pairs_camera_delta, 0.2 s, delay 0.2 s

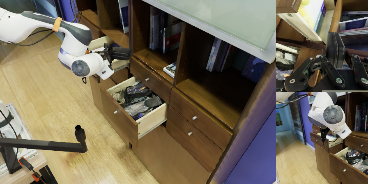R -136 -196 1122, 25 -31 92, 11 -93 -35, 46. Camera 1056, 0 -72 -69

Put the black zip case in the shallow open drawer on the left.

position x=-93 y=-81 z=+87 rotation rx=-12.4 ry=-10.0 rz=-7.2 grip=-40
